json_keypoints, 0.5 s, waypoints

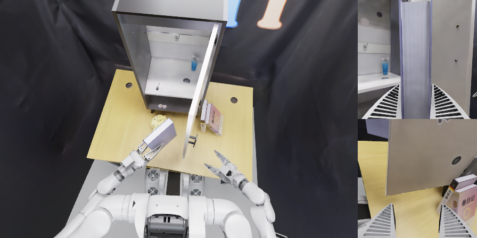R 251 -218 306, 60 51 -62, 77 -58 26, 85. L 310 87 424, 71 -70 3, -70 -71 2, 52. Camera 51 -27 1420, 37 0 -93, 4 -100 1
{"right": {"points": [179.1, -280.0, 380.1, 210.2, -187.7, 292.5, 291.3, -248.9, 319.9]}, "left": {"points": [223.8, 171.2, 420.4, 284.2, 61.4, 424.7, 334.9, 113.1, 423.0]}}

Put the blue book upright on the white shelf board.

{"right": {"points": [229.7, -262.8, 295.2, 306.4, -194.6, 213.3, 355.4, -276.8, 259.9]}, "left": {"points": [356.4, 29.0, 488.7, 470.3, -11.7, 485.9, 476.9, 19.0, 485.9]}}
